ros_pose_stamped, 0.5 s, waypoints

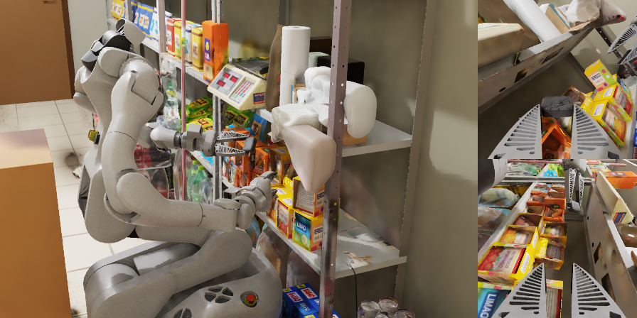R 424 -121 218, 69 72 -9, 2 11 99, 48. L 443 183 248, 77 -63 2, -48 -61 -63, 57. Camera -303 -1646 915, 35 87 -34, 93 -37 0
right_pose: {position: {x: 0.4238, y: -0.1207, z: 0.2184}, orientation: {x: 0.256, y: 0.693, z: 0.618, w: 0.270}}
right_gripper: {position: 0.0481}
left_pose: {position: {x: 0.4433, y: 0.1830, z: 0.2484}, orientation: {x: 0.543, y: -0.440, z: 0.715, w: 0.002}}
left_gripper: {position: 0.0575}

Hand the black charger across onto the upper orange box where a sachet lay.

right_pose: {position: {x: 0.4468, y: -0.1465, z: 0.2207}, orientation: {x: 0.308, y: 0.658, z: 0.609, w: 0.317}}
right_gripper: {position: 0.0388}
left_pose: {position: {x: 0.4625, y: 0.2338, z: 0.2460}, orientation: {x: 0.664, y: -0.323, z: 0.672, w: 0.052}}
left_gripper: {position: 0.0496}
